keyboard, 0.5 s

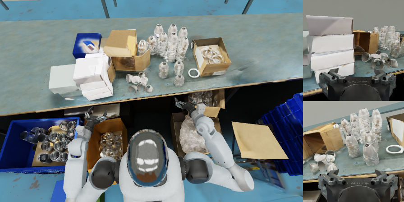R 185 1015 520, -30 46 84, 95 25 20, 101. L -367 1018 447, 21 27 94, 98 -2 -21, 101. Camera 1166, -2 90 44, 100 2 0

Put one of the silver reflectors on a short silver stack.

R> a127 f27 w45 k22 e8 j9 x7
